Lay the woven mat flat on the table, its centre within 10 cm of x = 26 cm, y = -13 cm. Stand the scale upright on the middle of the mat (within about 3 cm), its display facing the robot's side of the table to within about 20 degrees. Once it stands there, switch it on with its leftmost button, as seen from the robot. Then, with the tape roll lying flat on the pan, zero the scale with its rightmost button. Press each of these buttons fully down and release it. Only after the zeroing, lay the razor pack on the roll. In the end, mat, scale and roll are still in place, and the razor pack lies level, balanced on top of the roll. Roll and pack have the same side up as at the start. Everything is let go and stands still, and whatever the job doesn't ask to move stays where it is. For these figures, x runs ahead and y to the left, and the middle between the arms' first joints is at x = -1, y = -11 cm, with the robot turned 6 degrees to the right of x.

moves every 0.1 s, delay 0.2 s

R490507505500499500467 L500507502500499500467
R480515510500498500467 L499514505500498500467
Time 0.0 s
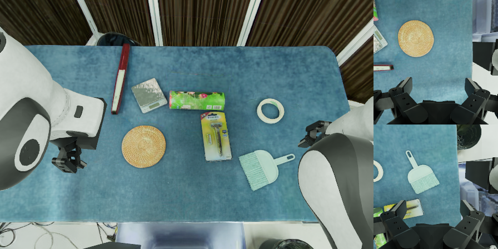C568 R569634277498600500488500401083e556548160 L445635289499600499491499400084e432548172

R460529520500496501471 L498528509500496499470
R443542528500494501480 L497542512500494499479
R431554533499494501489 L496553513499493498488
R426560535499494501500 L495558514499492498500
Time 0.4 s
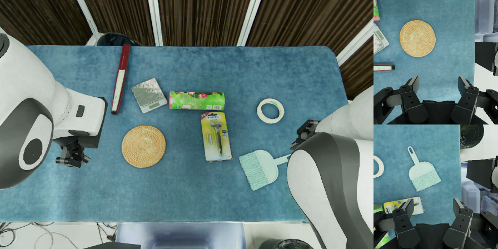C568 R562637281498600501493501400054e557546165 L445639292499600500492500400055e433547175

R425562536499494501500 L496559515499491497500
R425562537498494502500 L496558515499490497500
R425560538498494502500 L496558515499490497500
R424558541498495502500 L496558515499491497500
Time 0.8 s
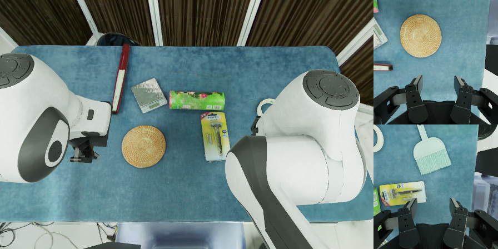C568 R541653290499600502502502400052e557541181 L443654296501600501498501400052e434543186

R423559543498495503500 L496558515499491498500
R422560543498494503500 L496558515498491498500
R423561544498494502500 L496558516498491498500
R424562544499494501500 L496558516499490498500
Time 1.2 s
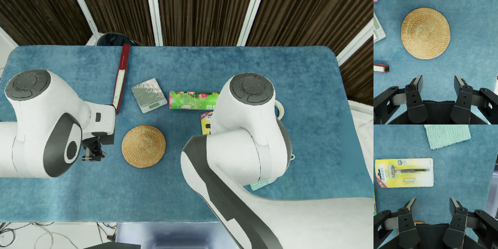C568 R517669300496600501510501401052e553542208 L442671301503600502506501400052e435540204

R426562544499494501500 L495558517499491498500
R428562542499494501500 L495557517499491498500
R445557534499496501500 L496553515498493498500
R460553527 L498549512499496499500
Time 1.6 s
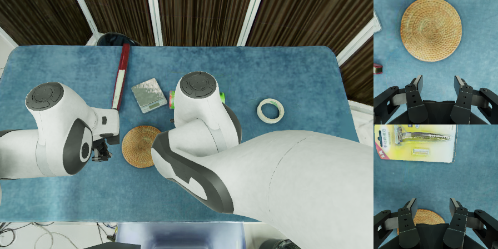C568 R499683309496600500517501401052e548548228 L441684304505600502514502401052e436541219

R479538519 L499535509
R491523514 L500522506
R496511510 L502511505
R498504508 L503505504
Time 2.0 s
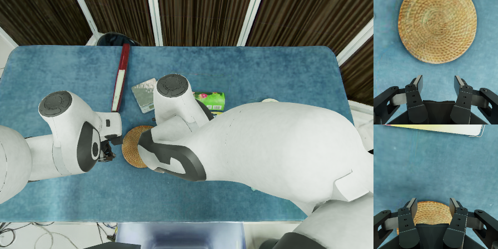C568 R489695314494600497519499402052e544556242 L440695306505600501518500402052e437543232

R498502505 L503502503
R499503504 L503503501
R499504502 L502503501
R499504501 L501503500
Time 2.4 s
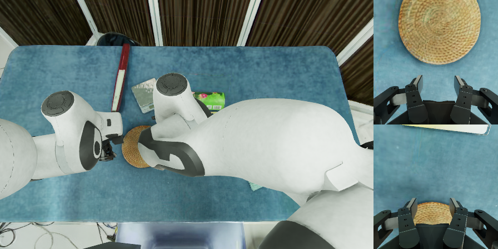C568 R489695315495600498519499402052e543557243 L440695307506600502518501402052e437544234

R499504501 L500503500
R500503501
hold
hold
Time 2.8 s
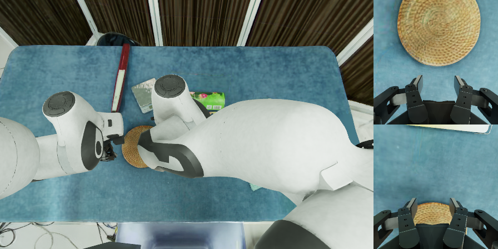C568 R489696315495600499518500402052e543557243 L441696307506600502517501402052e437544235

hold
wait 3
R500508500 L500508500
R501516501 L500517501
R501522501 L501523501
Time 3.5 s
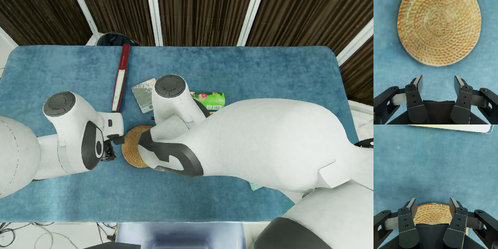C568 R489696315495600499518500402052e543558244 L441696307506600502518501402052e438545236

R500526501 L501527500
R499523501 L502524501
R498518501 L502519502
R498512502 L502514502
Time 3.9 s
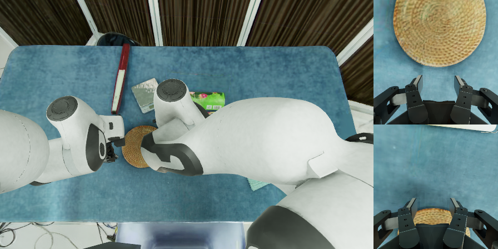C568 R490702315495600499519500402052e542560247 L440702307506600502518501402052e438547241

R499508502 L501510503
R499505502 L501507502
R499504502 L500506502
R499503501 L500504501
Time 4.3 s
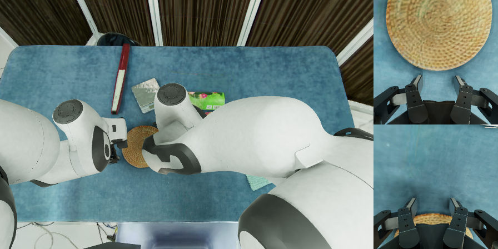C568 R489706315495600499519500402052e541562249 L441706307505600502518501402052e439549245

R499503501 L500504501
R500503501 L500504502
R500503501 L500504502
R500503501 L500504502
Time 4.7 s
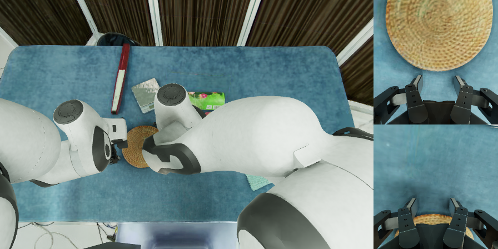C568 R489706315495600499519500402052e541563249 L441706307505600502518501402052e439549245

R500503501 L500504501
R500503501 L500504502
R500503501 L500504502
R500502501 L500504502
R500502501 L500504501
R500502501 L500504501
R500502501 L500504502
R500502501 L500504502
R499499501 L501500502
R499497500 L501497502
R495497500 L505497502
R492498499 L508498503
R489498498 L512498503
R487498497 L515499502
R487498497 L516499501
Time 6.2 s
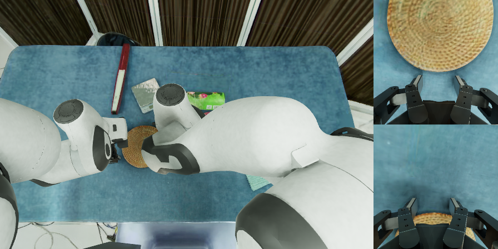C568 R487706316495600500518500402052e540563249 L442705308506600502517501401052e439549245

R488498497 L515500501
R491498498 L512500501
R491498498 L512500501
R490496497 L513498501
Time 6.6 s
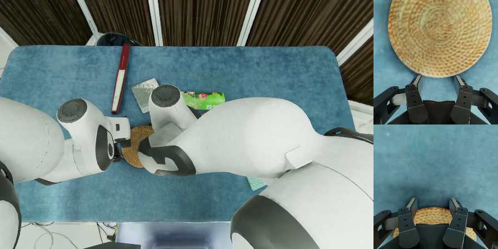C568 R486706315495600500519501402052e539563249 L443705308506600502516501401052e440549245

R489494497 L514496501
R488489497 L515491501
R487484497 L515486501
R487477496 L515480501
R487472495 L514474500
R495470485 L522473492498500499500
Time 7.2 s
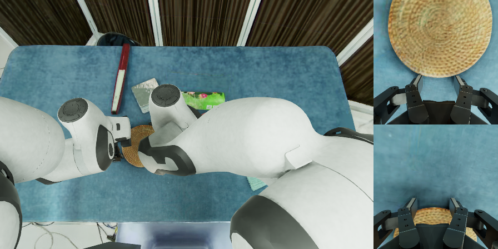C568 R486705316496600501518501402052e539562248 L443704309505600503517502401052e440548244

R503471476498502500500 L530474484498501499500
R516475461498504501500 L542479472498503499500
R526479449498506501500 L552483461498505500500
R533481439498507502500 L559487453499506500500
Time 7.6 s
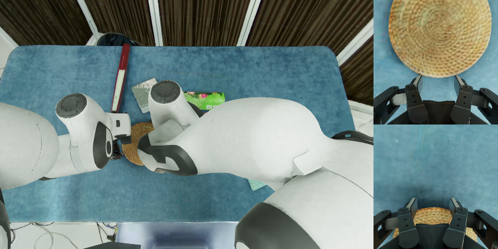C568 R489701315497600501518501402052e541560245 L446700309506600502516501401052e440546240

R536482436500508503500 L562488450499506500500
R535483435501508504500 L562489449500507500500
R534483436502508504500 L561490450501507500500
R532485439502507504500 L559492452501506500500
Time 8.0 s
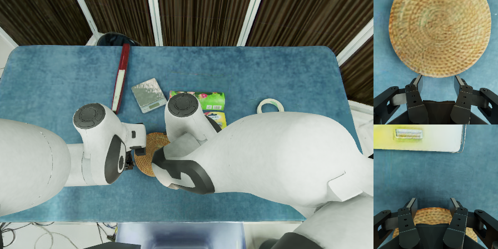C568 R503701301499600498511498401052e545553238 L460699298506600500509499400052e443544234

R530487443503506504500 L558494454501505500500
R523494453503505504500 L551501461502504499500
R517501461503503503500 L544507468502503499500
R506506474503501503500 L532512478
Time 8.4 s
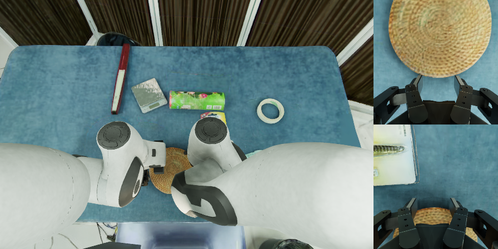C568 R518702285497600497502497400052e549548230 L474700285506600499501499400052e447544230

R498510485503500502500 L522516487
R496506493503499502500 L513513493
R497503497 L508508497
R496500497 L508504498
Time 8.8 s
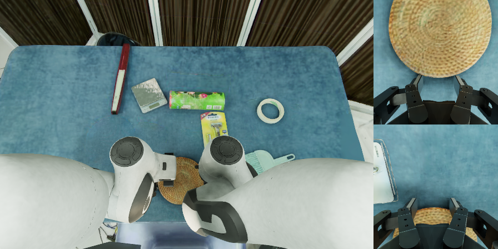C568 R521705280497600499501499400052e550547228 L477704281506600500500500400052e449544232

R496498497 L508500499
R496497497 L508499500
R496496497 L508498500
R497497497 L508498500
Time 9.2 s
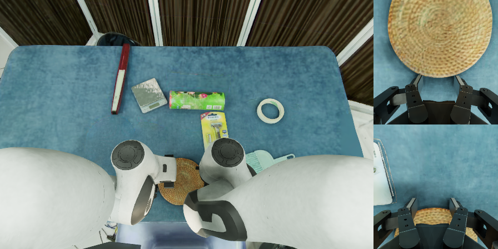C568 R521705281496600500500500400052e550548230 L477705280506600500501500400052e450545234

R497497497 L508498500
R497496497 L508498500
R496496497 L508498500
R496496498 L508498500
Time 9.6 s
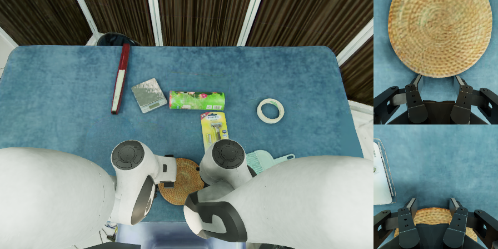C568 R521706280496600500501500400052e550548229 L477705280506600500501500400052e450545234

R496496498 L508498500
R497496498 L508498500
R497496498 L508498500
R496496498 L508498500
R501495498 L503497500
R505494499 L499496500
R512491498 L492493500
R519489498 L486490500
R519481502 L486481505500497500500
R518473505 L487473509500494500500
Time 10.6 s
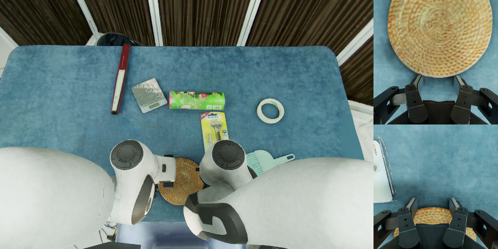C568 R521704281495600501502501400052e550547228 L477705281506600500500500400052e450545233

R512473517498501498500 L485473528500482499500
R507474526497501497500 L484475548500470499500
R503479537496501496500 L481482566500461498500
R501484543496501496500 L480489576499456498500
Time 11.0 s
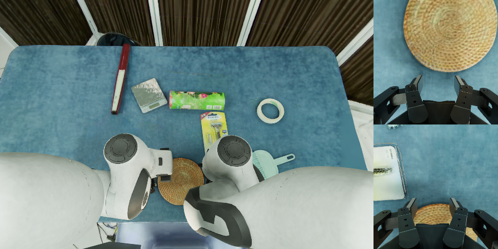C568 R521698285495600504502504400052e552545224 L475699288508600503513502401052e447544231

R502489547495502495500 L481495580498453498500
R503494548495503495500 L482501580498452498500
R504498545494503495500 L483505581498452498500
R504501541494503496500 L484507581498452498500
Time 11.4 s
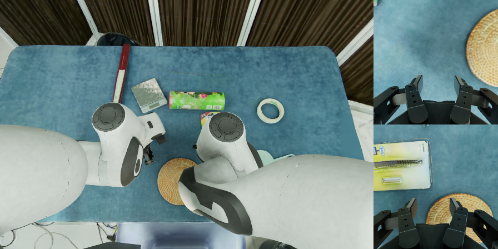C568 R518691298497600505504505400052e552545225 L470694310509599509555503417052e445545236

R506504527494503496500 L485507582498452498500
R508505515495503497500 L486507583499452499500
R511506505495503497500 L487506584499452500500
R513505500495502496500 L486505585500452501500
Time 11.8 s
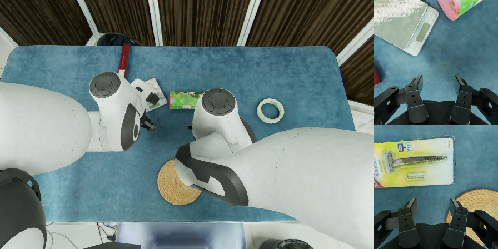C568 R515691309497600504503504400052e552548230 L464694337507599515590500457052e448552249

R514504499495502496500 L485505585500451501500
R514503499495503496500 L483505586500451502500
R512502500496503497500 L483506585500453502500
R508502500497502498500 L482506584501454503500
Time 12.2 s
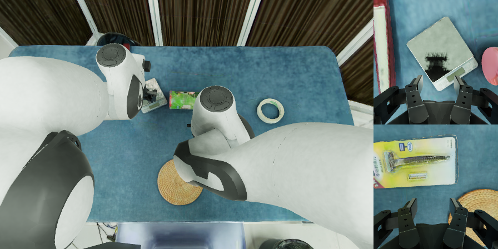C568 R517691308499600502502502400052e552548231 L461693360501598518600498504052e455561259

R503502500 L485511568501463503500
L488516553500471503500
L491515532499482502500
L492511518499488502500
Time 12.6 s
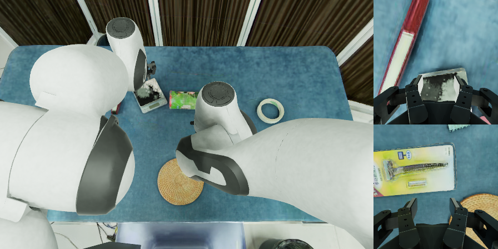C568 R519692309501600500501500400052e552549232 L459695377494598519594498535052e460570266

L492505509499493502500
L491499505499495502500
L491497502498496501500
L491496501498496501500
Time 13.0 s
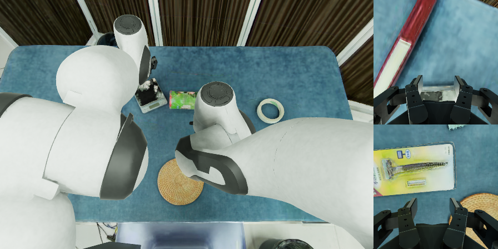C568 R519692309501600500501499400052e552549232 L459698381493598519591499541052e462575270

L492497501499496501500
L495499500
L498501499
L500502499
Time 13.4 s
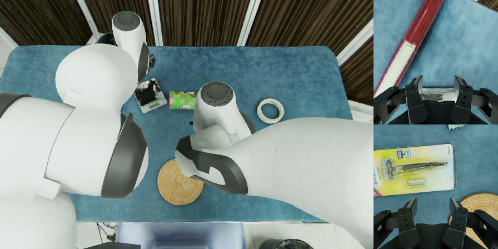C568 R519692309501600500501499400052e552549232 L457697381491598518590500544052e462576270

L500502499
hold
hold
hold
